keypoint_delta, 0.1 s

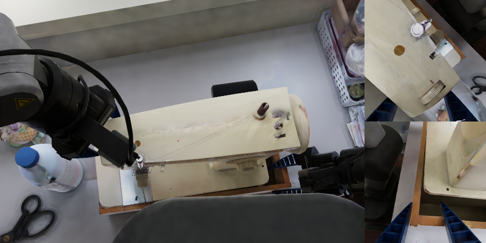R 210 850 95, -77 64 -5, -20 -17 97, 49. L -138 659 152, 27 96 -6, -55 10 -83, 64. Camera 900, 0 97 26, 100 0 0

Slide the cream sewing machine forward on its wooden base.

R500500501497498516503502489 L500503484502498498499502490
